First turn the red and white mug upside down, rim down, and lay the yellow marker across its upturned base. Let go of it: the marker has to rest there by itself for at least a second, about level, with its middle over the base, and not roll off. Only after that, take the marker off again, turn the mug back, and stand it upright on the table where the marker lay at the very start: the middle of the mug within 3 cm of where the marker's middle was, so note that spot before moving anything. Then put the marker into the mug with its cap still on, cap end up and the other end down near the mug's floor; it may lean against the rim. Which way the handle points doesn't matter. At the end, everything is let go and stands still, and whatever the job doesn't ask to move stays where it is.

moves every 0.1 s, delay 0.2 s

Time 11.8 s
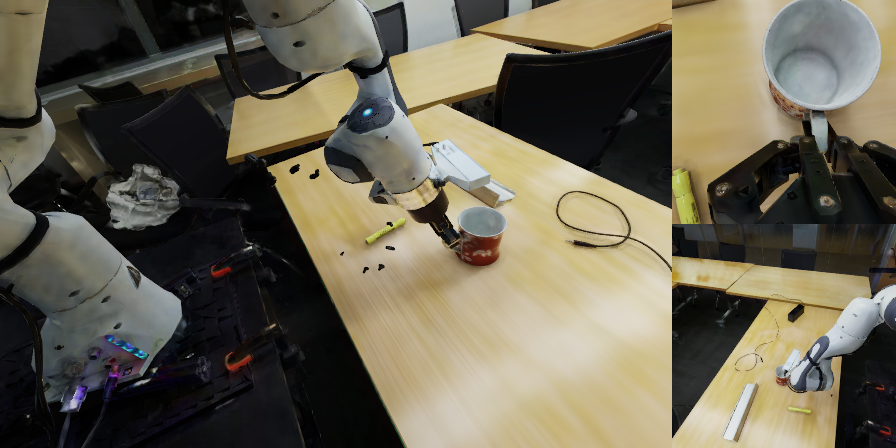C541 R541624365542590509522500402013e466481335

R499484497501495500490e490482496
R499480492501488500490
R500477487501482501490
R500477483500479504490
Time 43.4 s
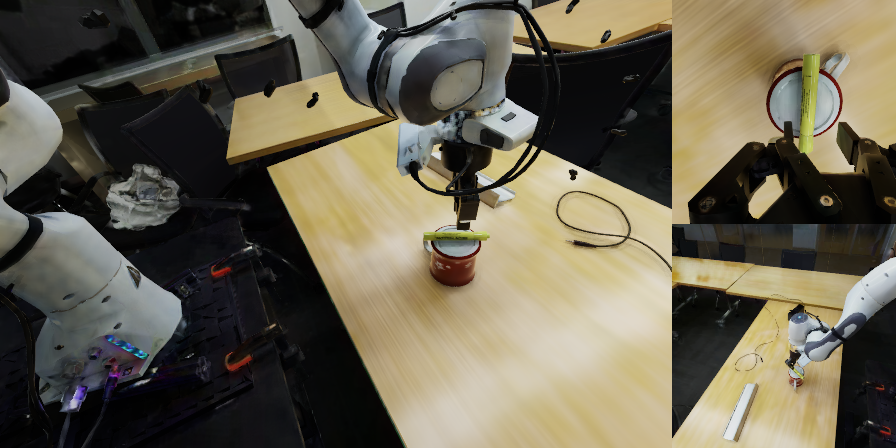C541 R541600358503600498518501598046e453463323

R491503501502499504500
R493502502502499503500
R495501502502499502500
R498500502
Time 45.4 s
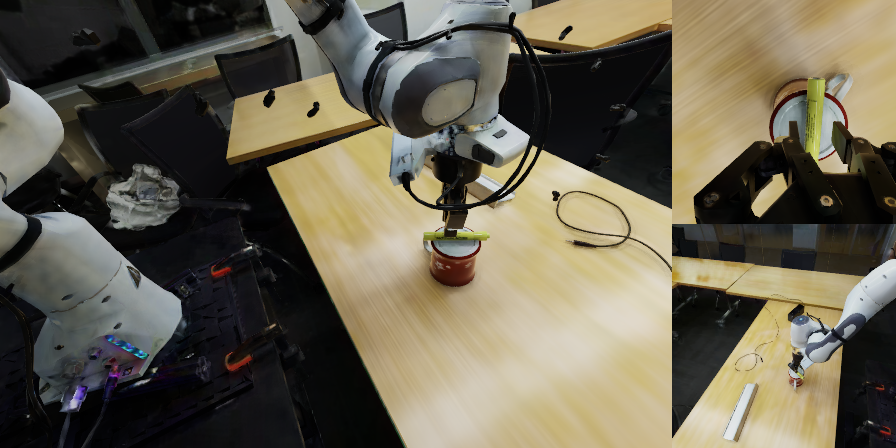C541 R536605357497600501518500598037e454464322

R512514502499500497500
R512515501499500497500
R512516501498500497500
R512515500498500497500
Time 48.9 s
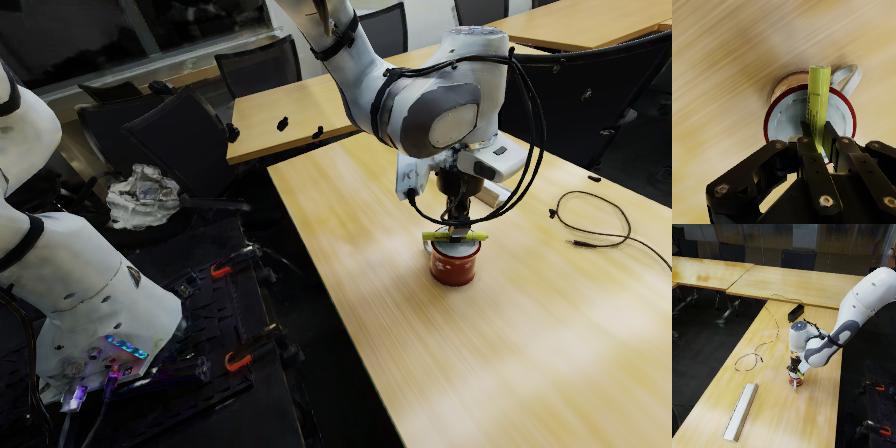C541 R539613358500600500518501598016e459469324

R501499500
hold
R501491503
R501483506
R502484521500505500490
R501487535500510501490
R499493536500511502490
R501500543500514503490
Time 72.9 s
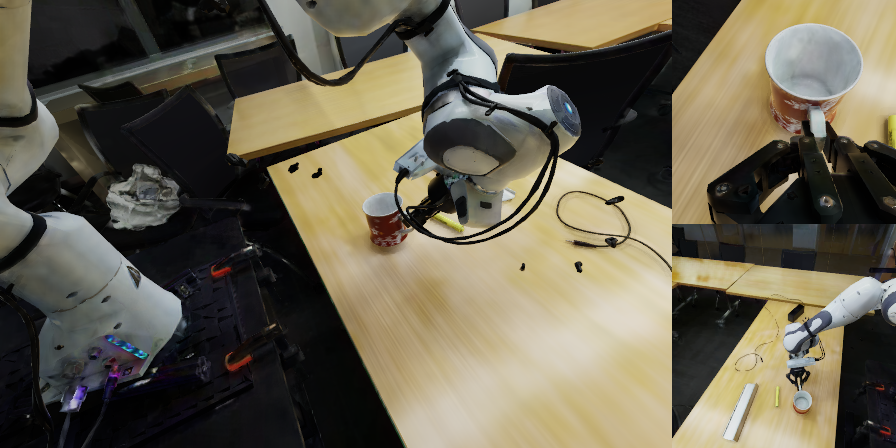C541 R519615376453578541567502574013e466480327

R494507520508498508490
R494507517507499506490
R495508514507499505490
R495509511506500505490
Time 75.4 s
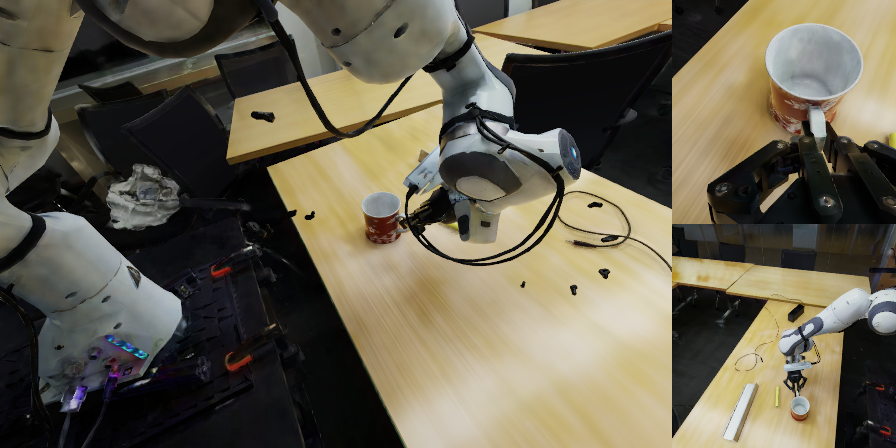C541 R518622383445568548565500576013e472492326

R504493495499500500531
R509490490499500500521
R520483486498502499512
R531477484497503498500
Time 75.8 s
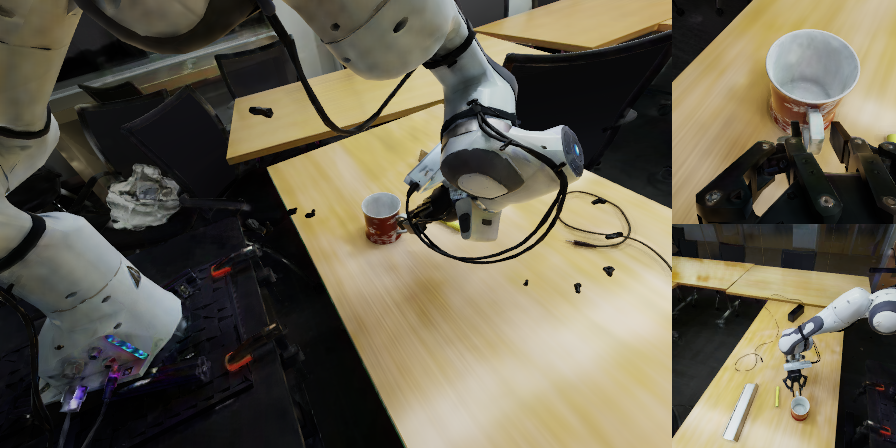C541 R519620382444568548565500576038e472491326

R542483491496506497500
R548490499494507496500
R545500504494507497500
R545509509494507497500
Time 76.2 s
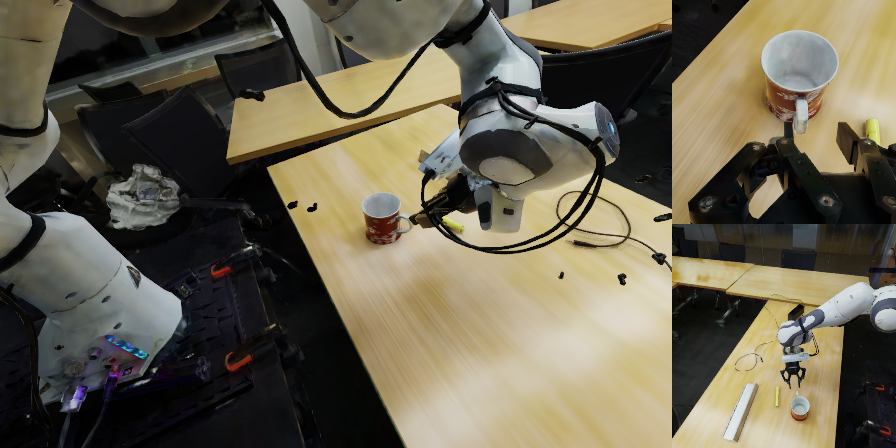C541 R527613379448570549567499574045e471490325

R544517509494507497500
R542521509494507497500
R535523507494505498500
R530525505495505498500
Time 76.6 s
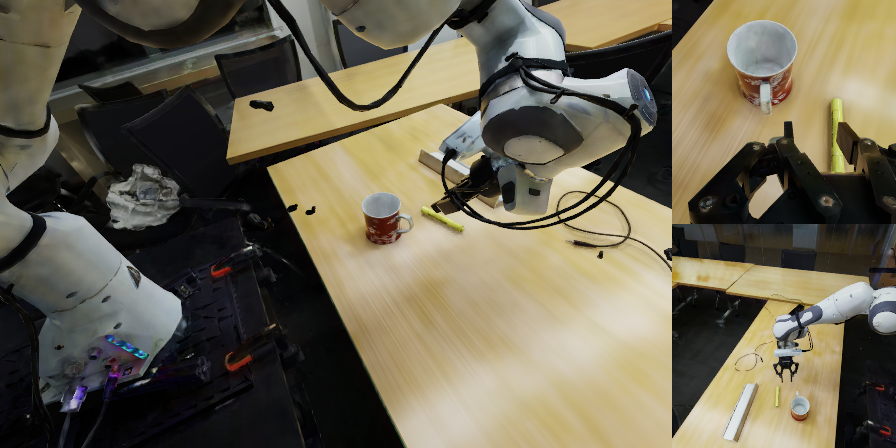C541 R538609381453573550572498570045e472491326

R525527503495504499500
R522527501495504499500
R519527500496503499500
R517525499496503499500
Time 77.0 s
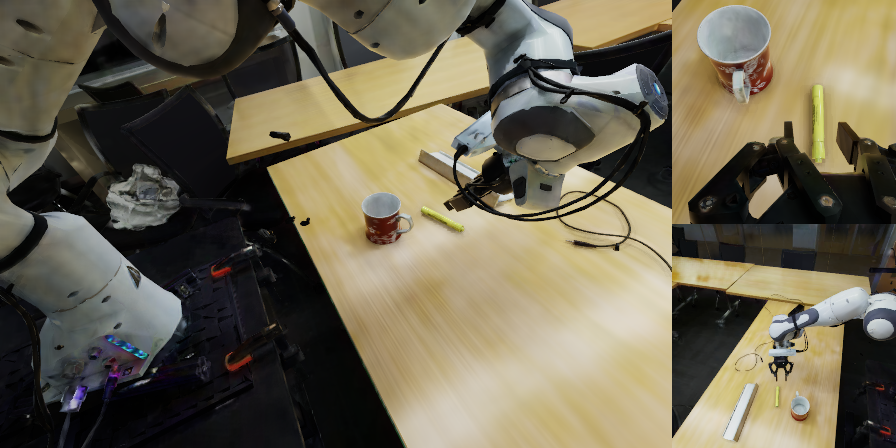C541 R546611383457576550575499566045e473497328

R516524499496502499500
R515523499496502499500
R515523499496502499500
R513522498496502499500
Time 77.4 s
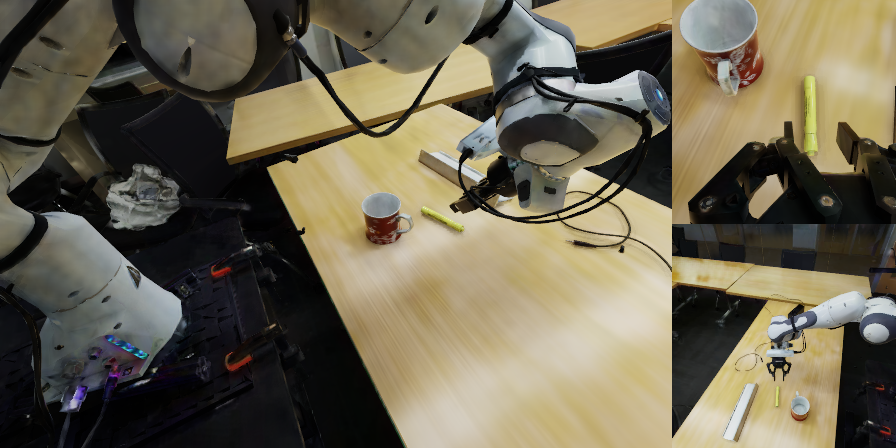C541 R549614384459576550576499565045e475502329

R510520497496502499500
R507518496496501500500
R506517496496501500500
R505516496496501500500
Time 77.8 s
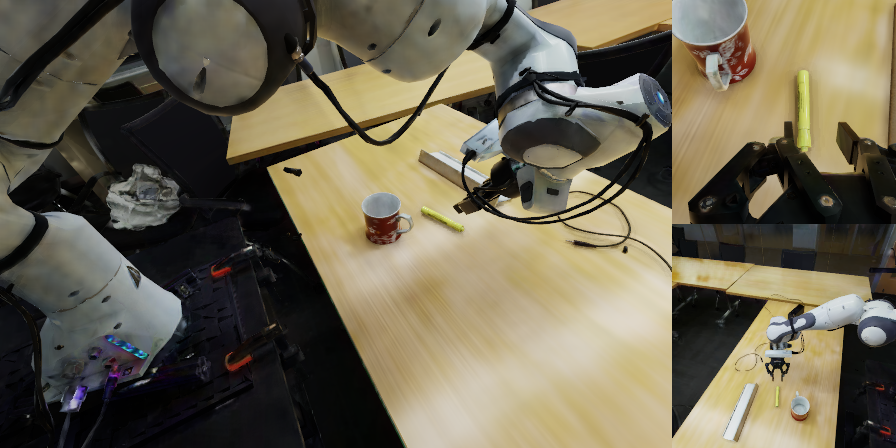C541 R551616385460577550577498564045e475505330

R504516496496501500500
R504514496497501500500
R503511498
R503506499
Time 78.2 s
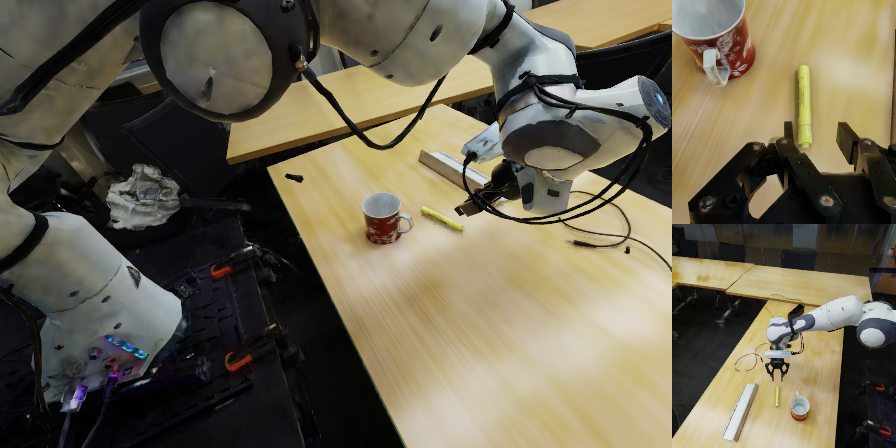C541 R552617384460578549577499564045e475506330

R503502500
R502499500
R501498501
R500498500
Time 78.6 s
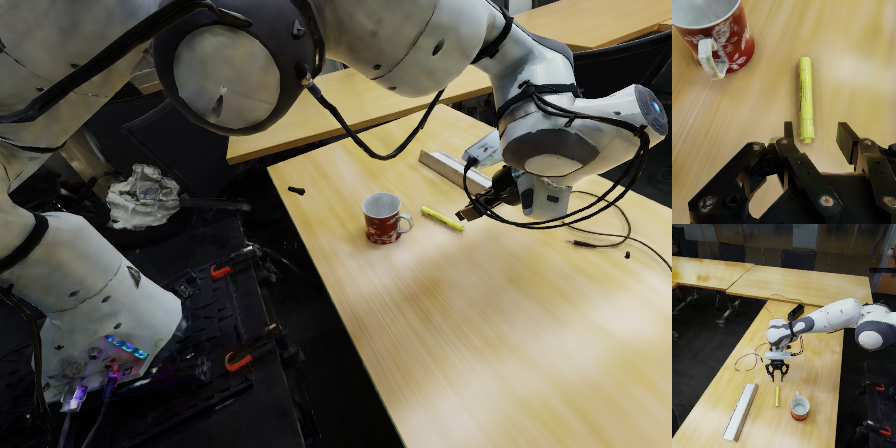C541 R553620384460578548577501563045e476509330

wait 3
R498499500
R498499500
R498499500
R494507505500500500491
R490515510500500500491
R485523515500501500494
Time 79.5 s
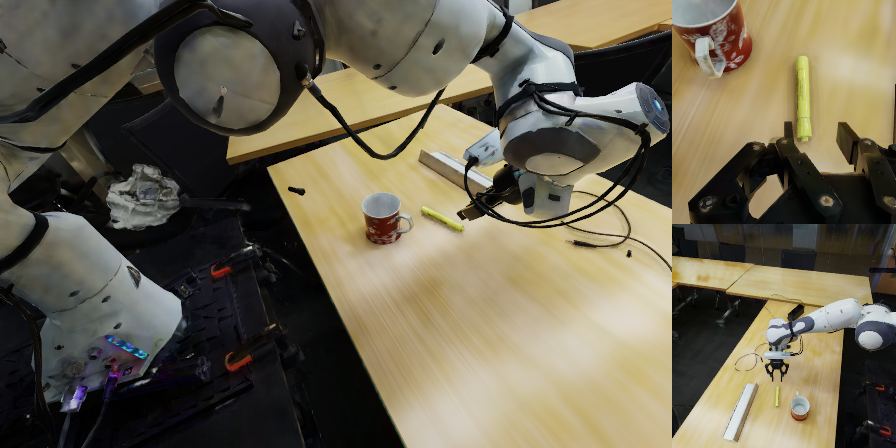C541 R553620384461579548578500563044e476509330

R484525517
R485524517
R489519514
R492516512
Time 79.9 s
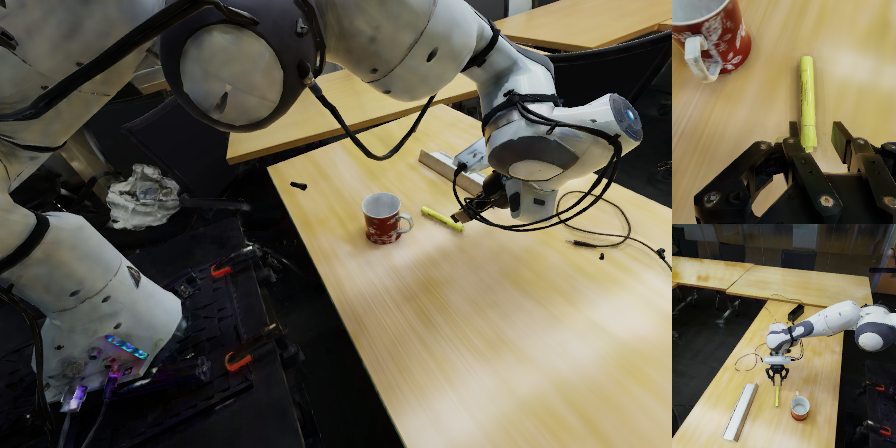C541 R550626387461580546578501563036e476509332

R494513510502502501500
R496511510503502500500
R496510510503502500500
R497508509503502500500
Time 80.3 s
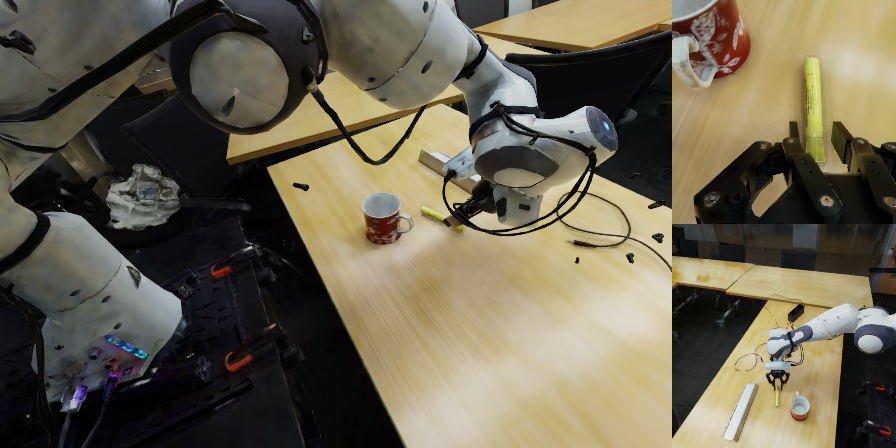C541 R547631389461580546577502563036e475510333

R497508509503501501500
R497508509503501501500
R497508510503501501500
R499506509503501500500
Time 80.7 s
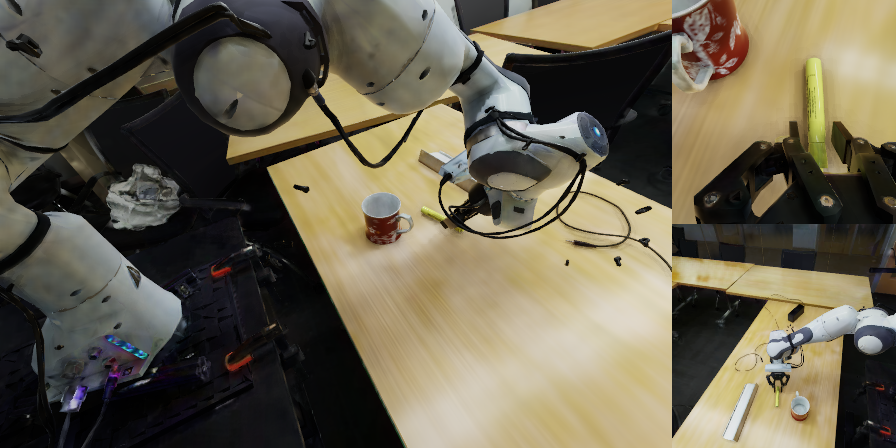C541 R546633390461580546578502563036e475511334

R500504508503501500500
R501503507503502500500
R501502506503502500500
R501502505503502500500
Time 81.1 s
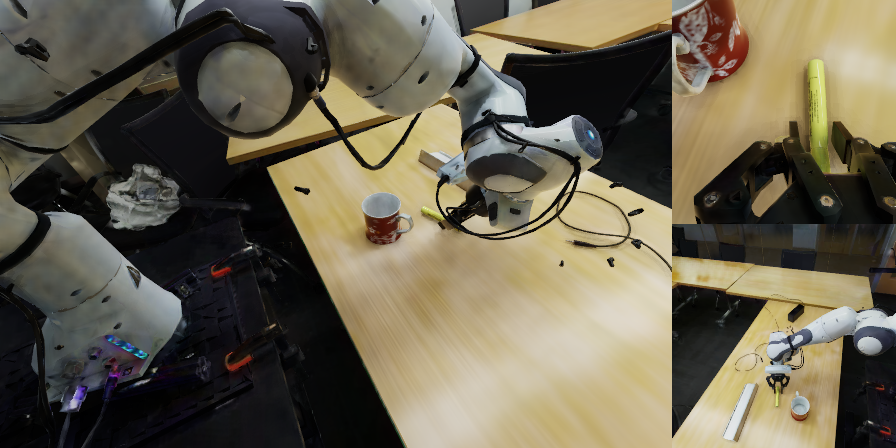C541 R545634391461580546578502563036e475512334

R501502505503501500500
R500502504
R500501503
R501501502
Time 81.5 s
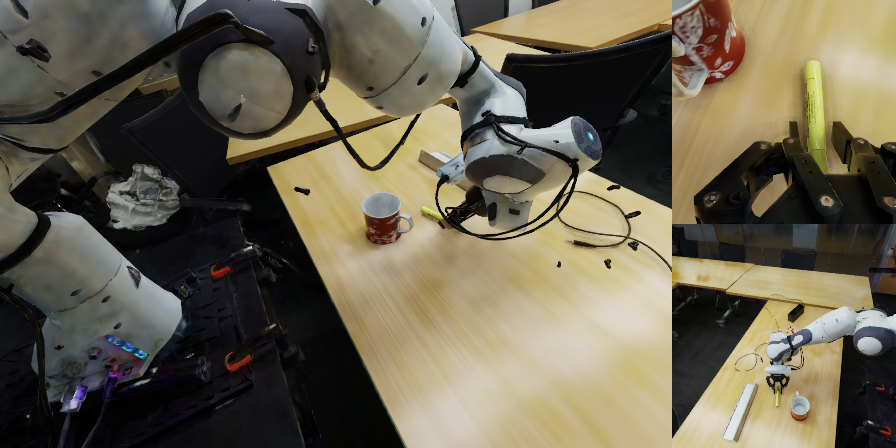C541 R545634392461579547578501562036e475512334

hold
hold
R502499499
R502499499
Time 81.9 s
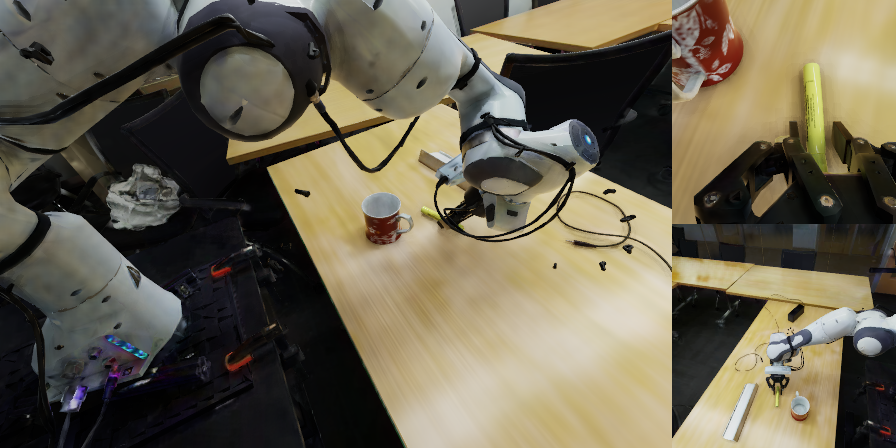C541 R545635393462579548578501562036e475512334

hold
hold
hold
hold
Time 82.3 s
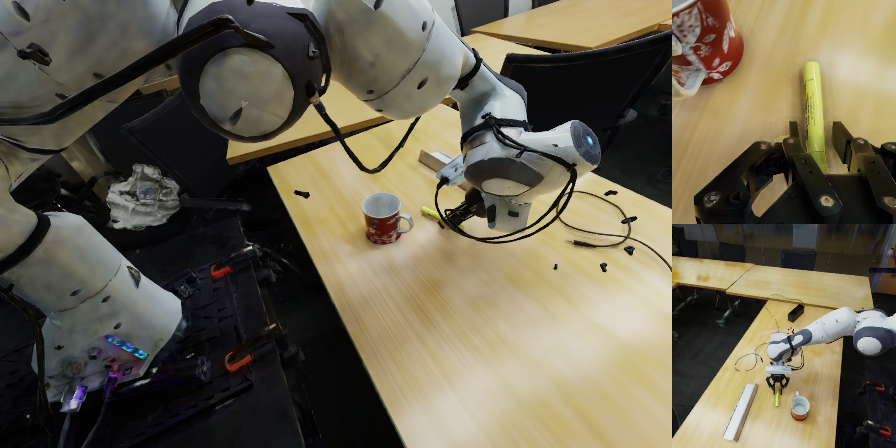C541 R545635393462579548578500562036e476512334

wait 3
R499500500499500501464
R499500500499500501464
R499499500499500501468
R498499500499500501478
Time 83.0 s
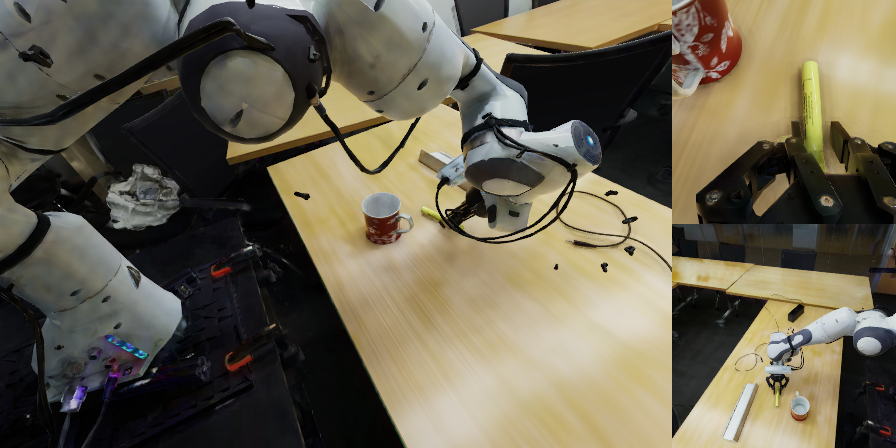C541 R546635393462579549578499562028e476513334

R498499500499500501485
R499499500499500501485
R499488500499500501485
R500478500
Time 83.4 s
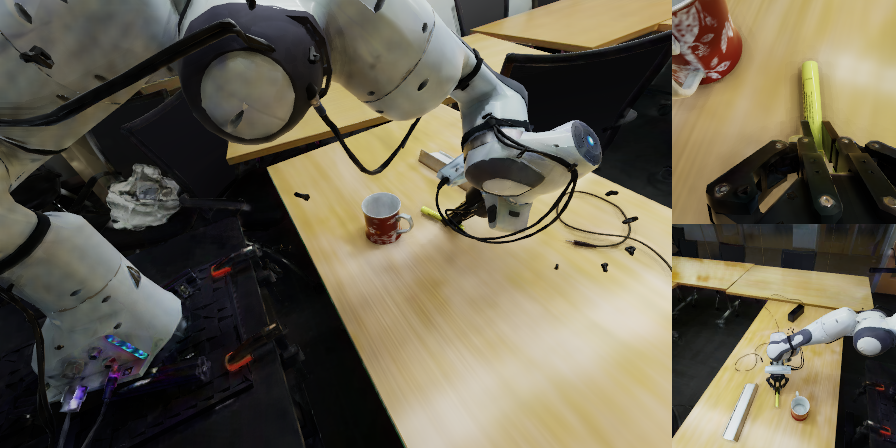C541 R545635393462579549578500562015e476513334

R500462499493502496490
R499448497486504492490
R496439495479505489490
R491436492475505486490
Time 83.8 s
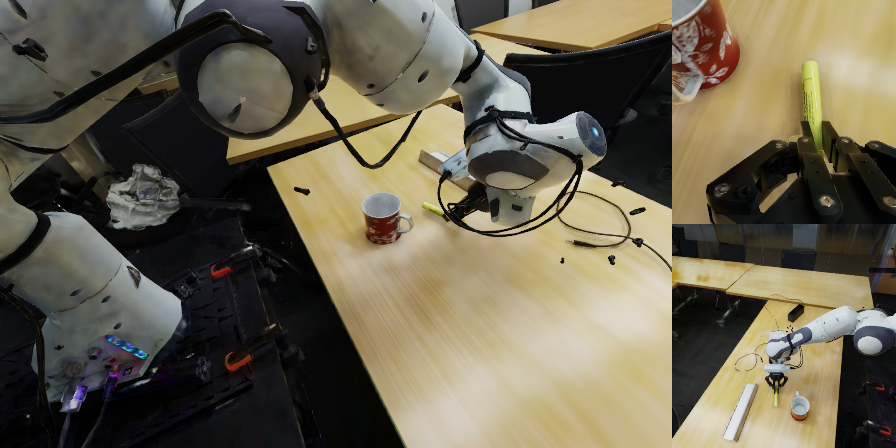C541 R547630394463579548579499562015e475509335

R484437489473506485490
R478440485472507485490
R467446480473507485490
R460451478473507484490
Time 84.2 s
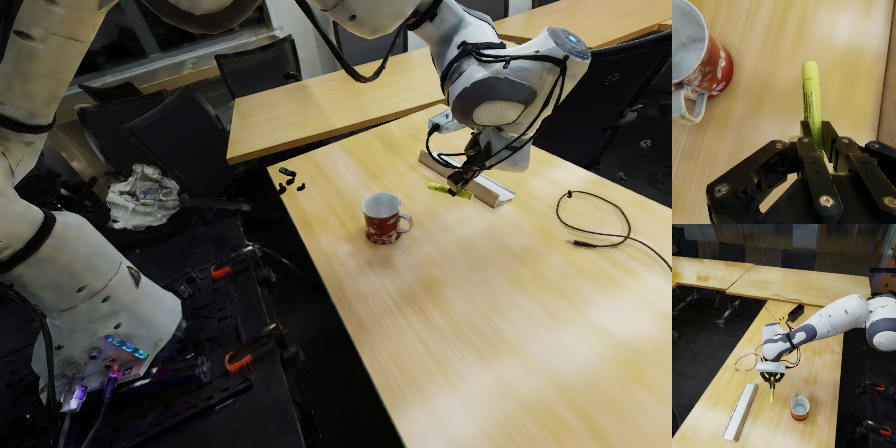C541 R549613397475592531582502558015e468491343

R451461477475507484490
R445468478476507484490
R453478480483506488490
R451482481484505488490
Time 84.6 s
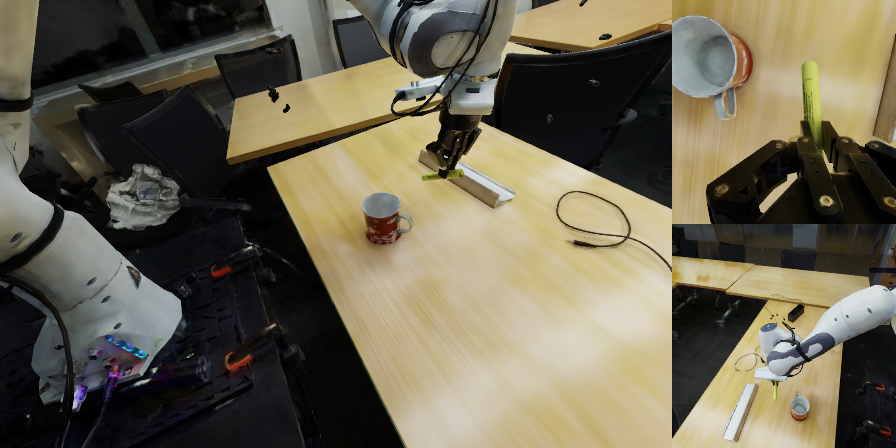C541 R544602395488599509585505553015e456475351

R451484479483505487490
R460487481486504489490
R457487485487504489490
R459487487488504490490
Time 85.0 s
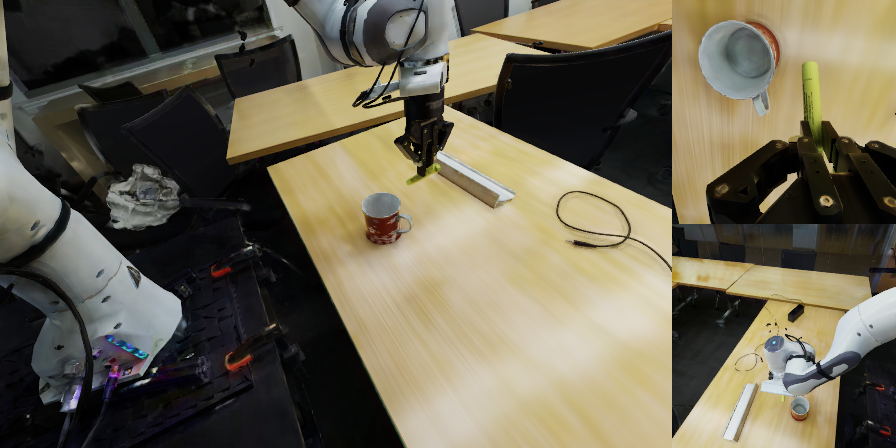C541 R530596392501599486588505546015e441465357

R462487486488503490490
R464488488490502492490
R467489489493502494490
R471490488495502496490
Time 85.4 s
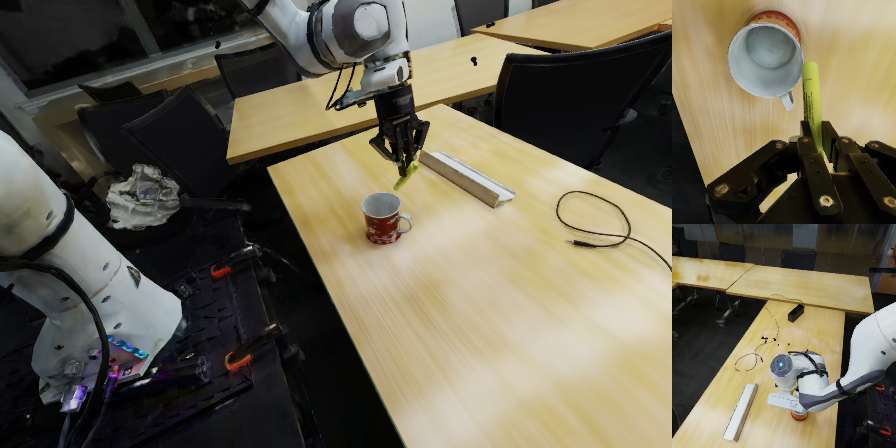C541 R522594391509596473590503542015e433461360

R476490488496501497490
R479490488497501498490
R480491489497500498490
R480492490497500498490
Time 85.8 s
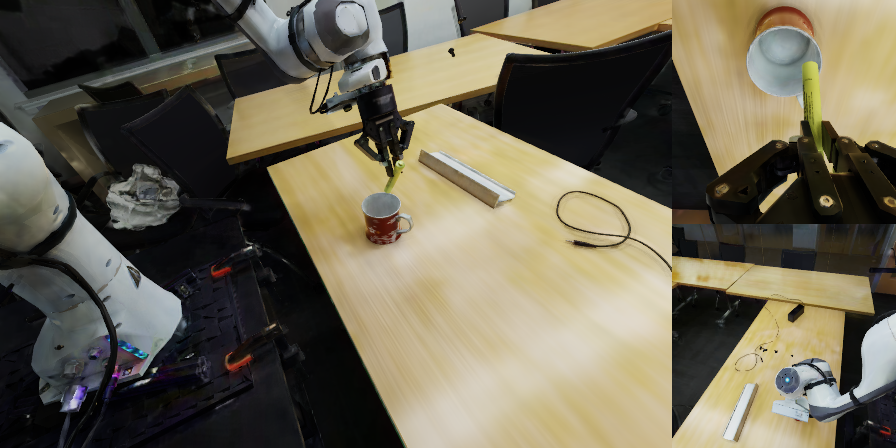C541 R515593390514593465592501540015e427459362

R480492491497500498490
R481493492
R484493493
R487494492
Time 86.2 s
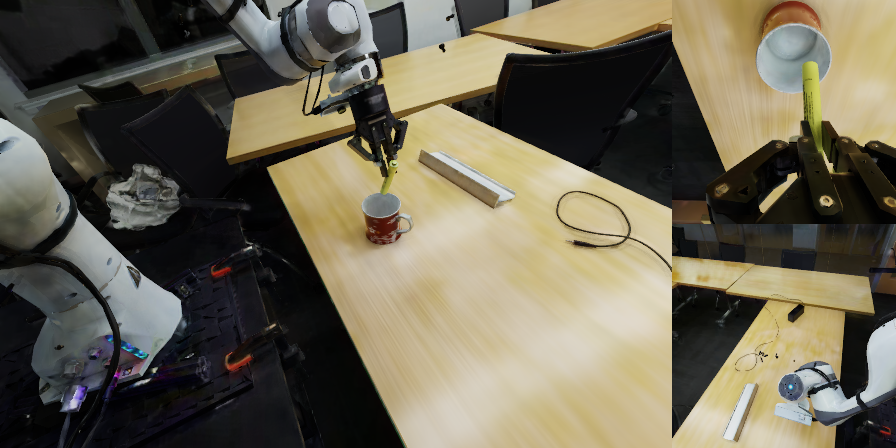C541 R512592389516591462592500539015e425458362

R490494492
R490494492
R490494493
R490494493
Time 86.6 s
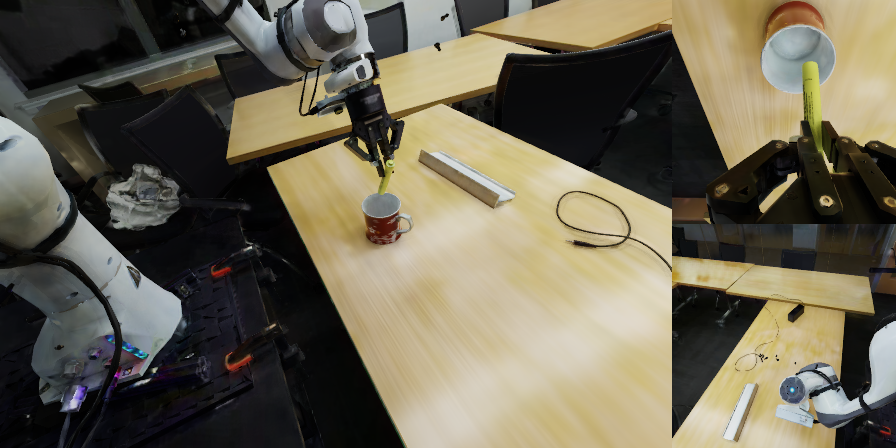C541 R511592389517590461592500539015e424457362

R491495494
R494496496
R497498498
hold
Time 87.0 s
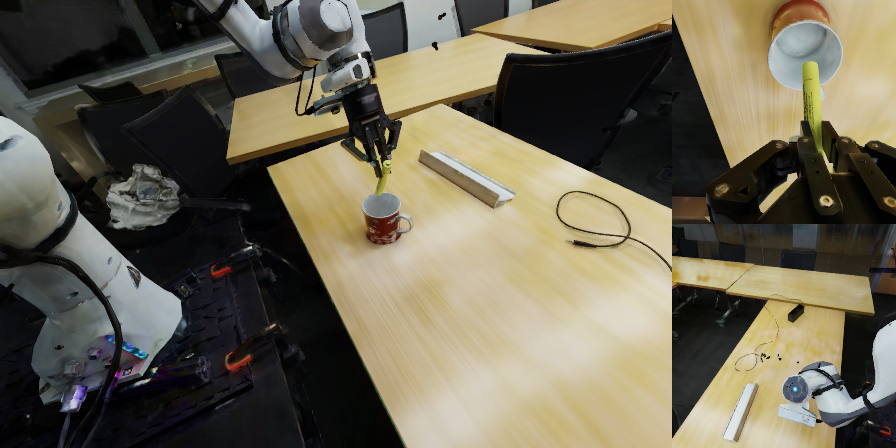C541 R509591388517591461592500539015e423456360

R501501501
R502502502
R503502502
R503502502
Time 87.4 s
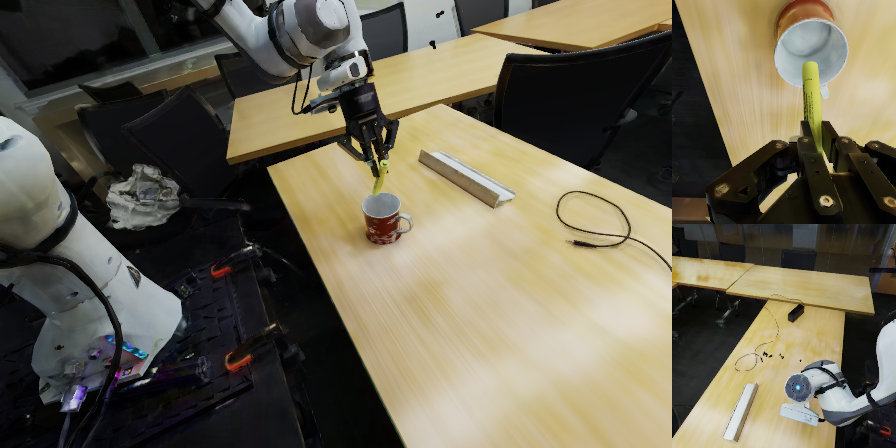C541 R508590387516591461592500540015e423454359

R503502502
R503502502
R502503501
R502503501
R502503500
R502502500
R502501501
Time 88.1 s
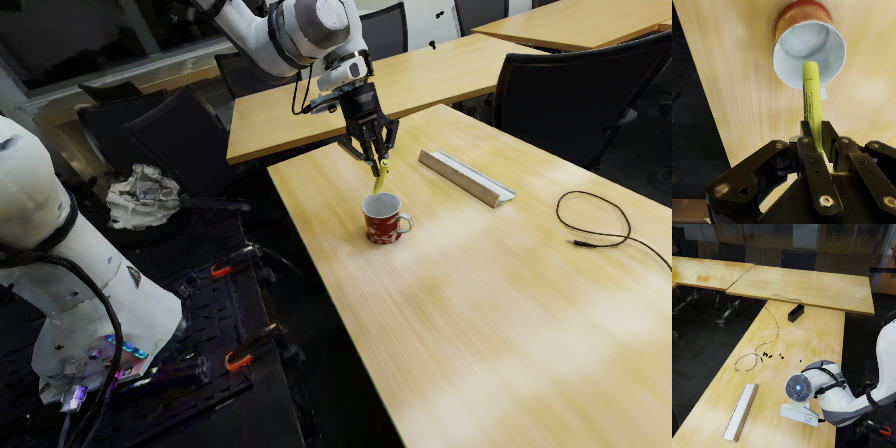C541 R508590387517591462592500540015e423455359

R502500501
R501510503
R501521504
R500535505
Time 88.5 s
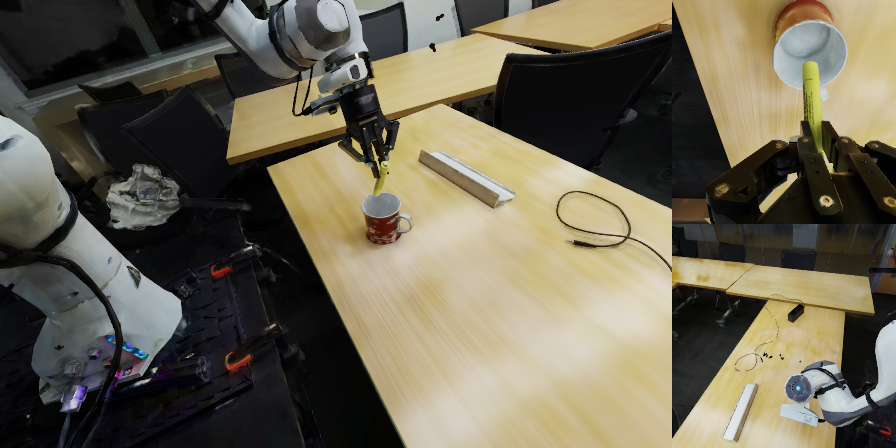C541 R508591387517591462592500540015e423455360

R498545506
R498541507
R498539508
R499534508
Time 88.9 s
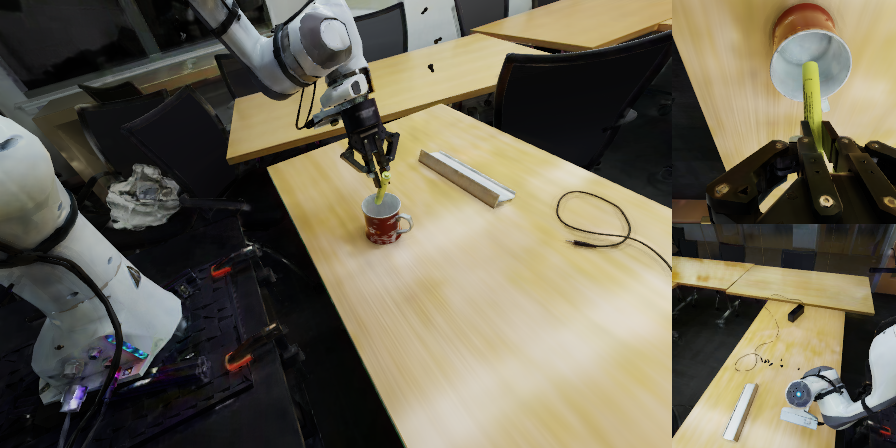C541 R508599387518590461591499541015e425459364

R499530508
R499526507
R499522506
R499518506501502502490
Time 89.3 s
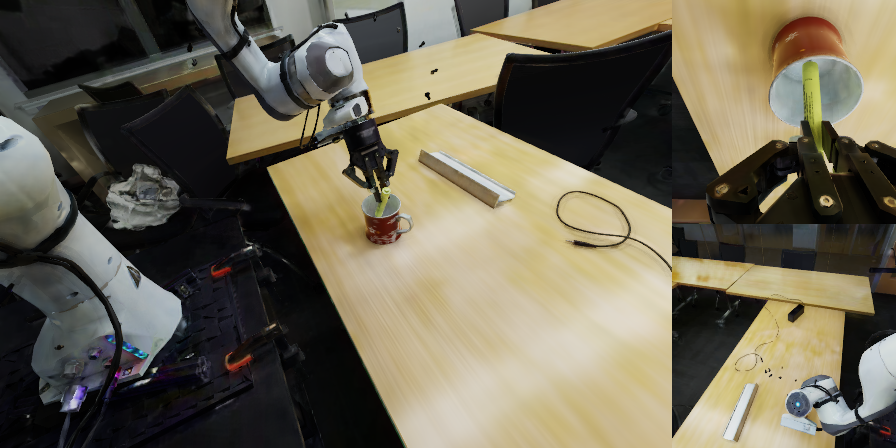C541 R508609388519590460591499541015e427465369

R498515506502502502490
R498514506502502502490
R498512505502502502490
R498512505502502502490
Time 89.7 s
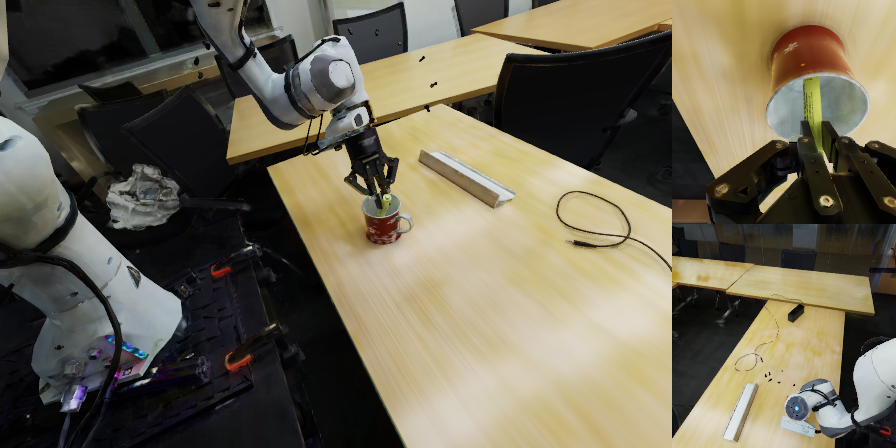C541 R508613389519590460591499541015e428468372

R497512505502502502490
R497511505502502502490
R497509504502502502490
R497506504502502502490
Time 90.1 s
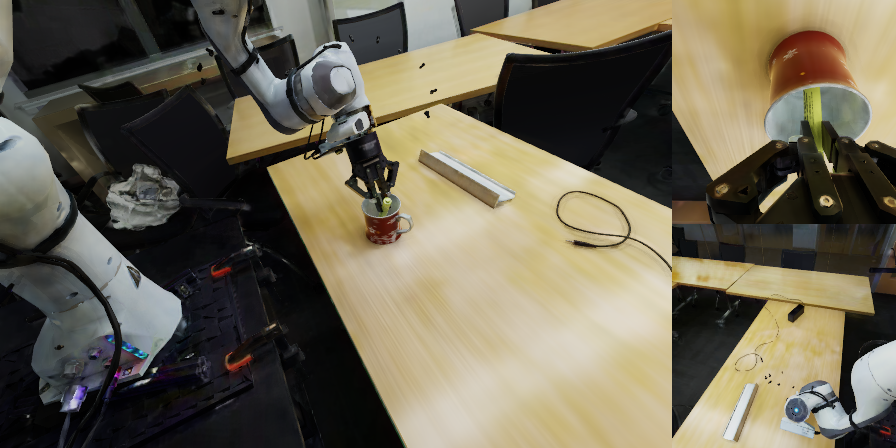C541 R508616389519590460591499541015e429470373

R498504504502502502490
R497503504502502502490
R497503504502502502490
R498502503
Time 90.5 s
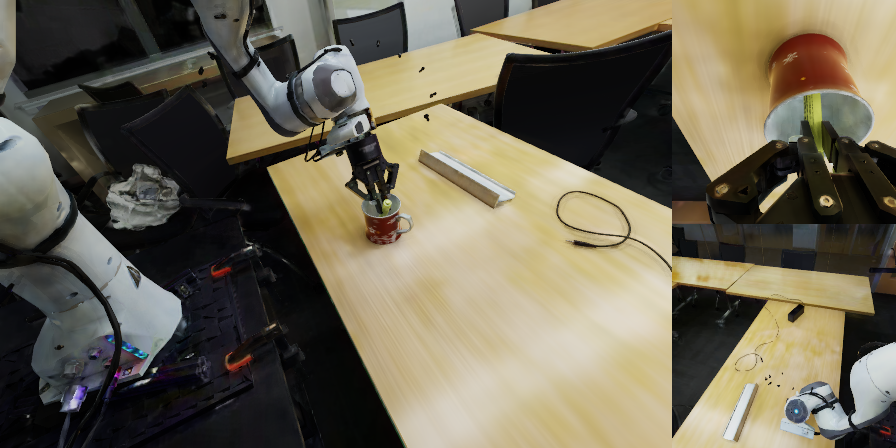C541 R508617390519590460591499541015e429471374

R499501501
hold
hold
hold
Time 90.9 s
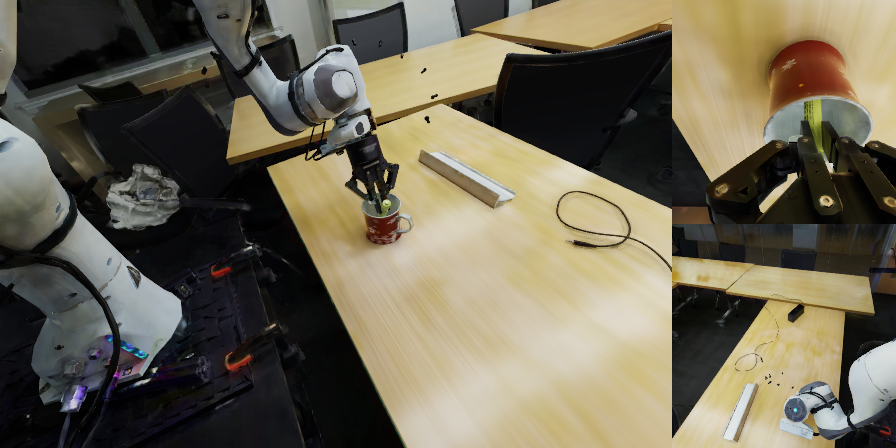C541 R508618390517591461592499539015e430471374

R499500500499499501520
R499499499499499501520
R498492502499499501519
R497485505499499501510
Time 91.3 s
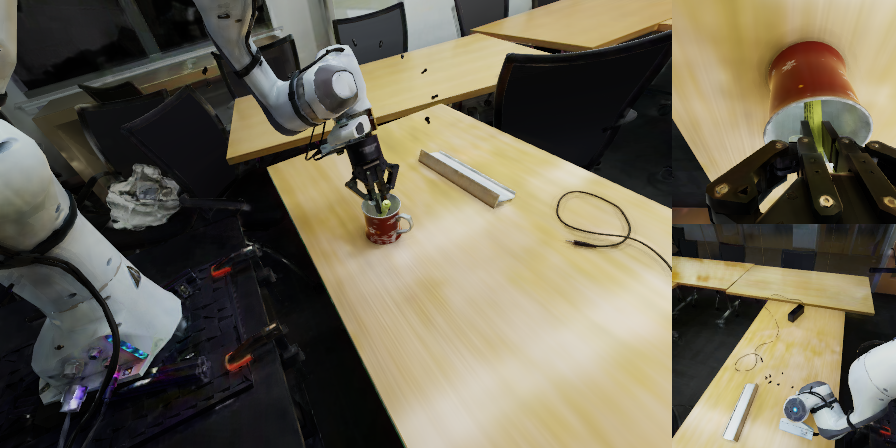C541 R508618391517591462592499539020e430471373

R494471510
R491457515
R488442516
R487433515
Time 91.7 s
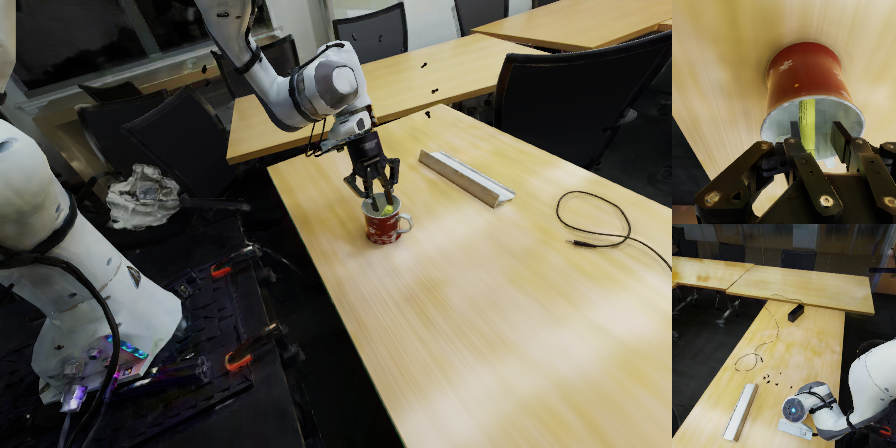C541 R508616392517591461592500540035e430470373

R488434509
R491438502
R494457496
R495474492
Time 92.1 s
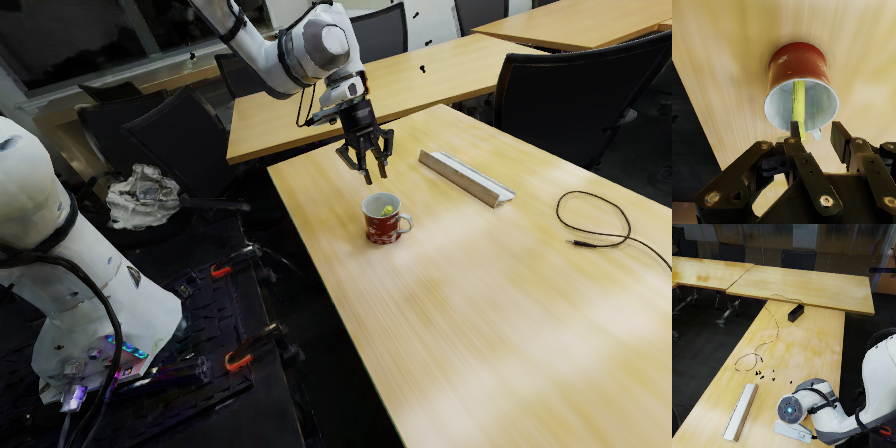C541 R506599399516591462592500539035e425462368

R495488491
R495496490
R495498491
R495497492
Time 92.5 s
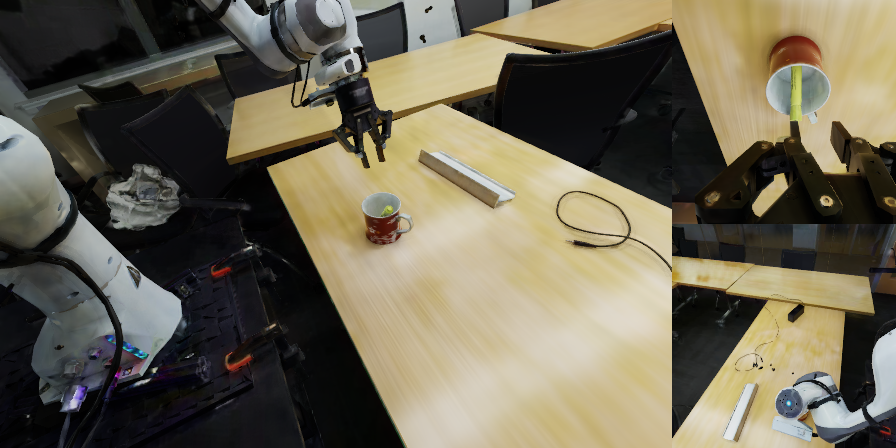C541 R506591399516591462592500539035e423458364

R496496493
R497495495
R499495497
R500496499
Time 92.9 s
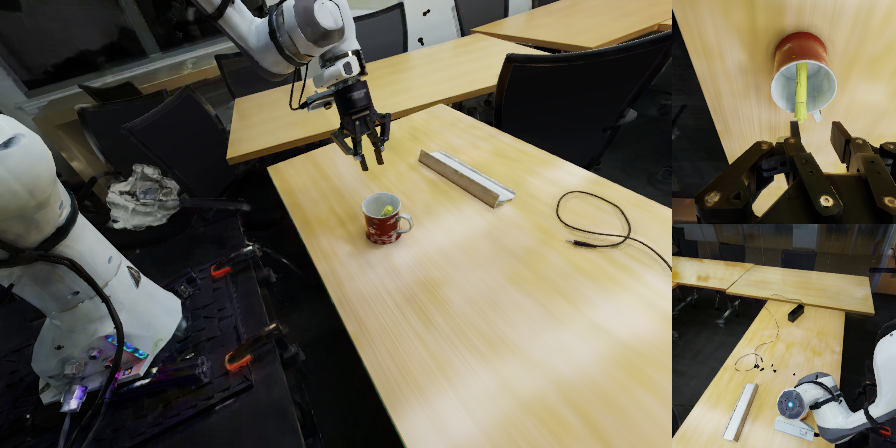C541 R505592397516591461592501540035e422458364

hold
hold
hold
R501502501
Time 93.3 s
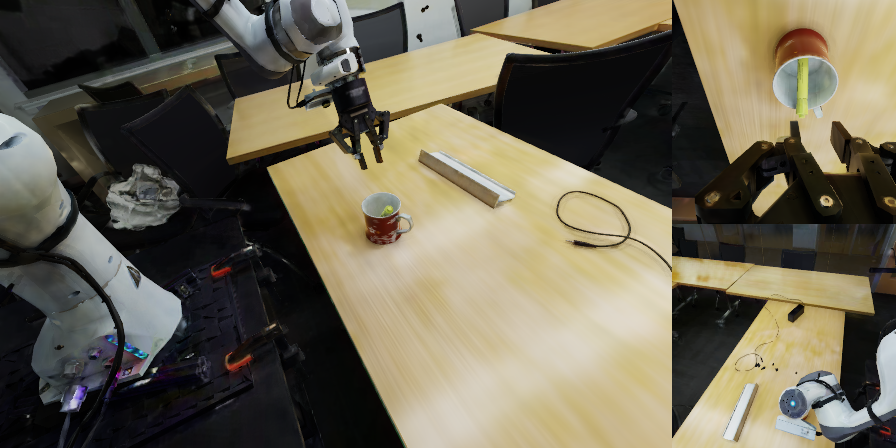C541 R504590397516591461592501540035e422457362

R501502501
R501502501
R501502501
R501502501
R501502501
R501502501
R501502501
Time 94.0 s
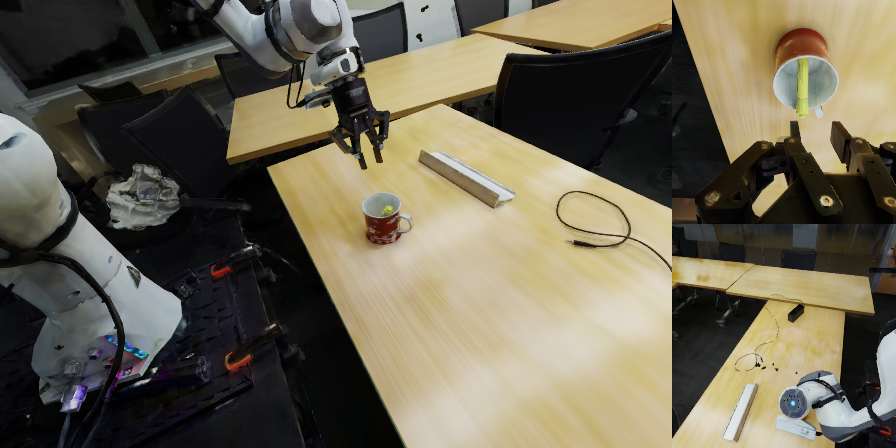C541 R504590397516591461592501540035e422456362

R501502501
R501502501
R501502501
R501501502
R501501502
R501500502
R501500502
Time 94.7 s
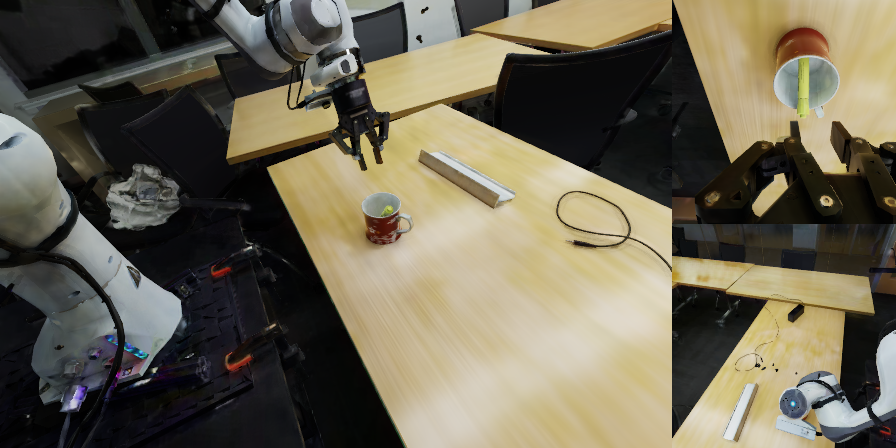C541 R504591396516591461592501540035e422457363

R501500502
hold
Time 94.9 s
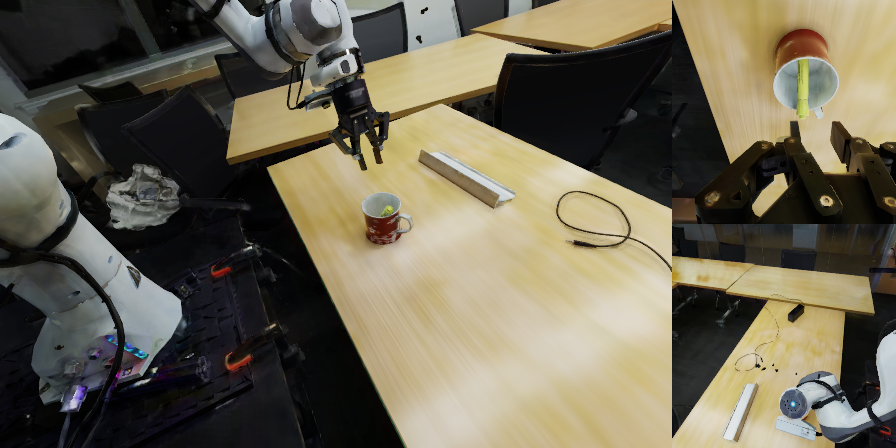C541 R504591397516591461592500540035e422457363

done
